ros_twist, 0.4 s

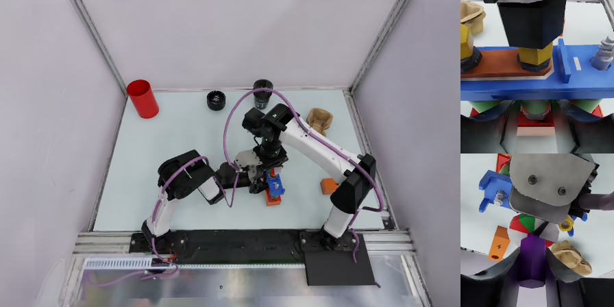R 225 -111 212, -3 1 -100, 89 45 -2, 26. L 222 -110 71, 14 -99 -6, -99 -14 -1, 36. Camera -183 30 969, 51 1 -86, 0 -100 -2

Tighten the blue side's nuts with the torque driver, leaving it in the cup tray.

right_twist: {linear: {x: -0.001, y: 0.002, z: 0.001}, angular: {x: 0.03, y: 0.00, z: 0.00}}
right_gripper: {position: 0.013}
left_twist: {linear: {x: 0.000, y: 0.000, z: 0.000}, angular: {x: 0.00, y: 0.00, z: 0.00}}
left_gripper: {position: 0.020}
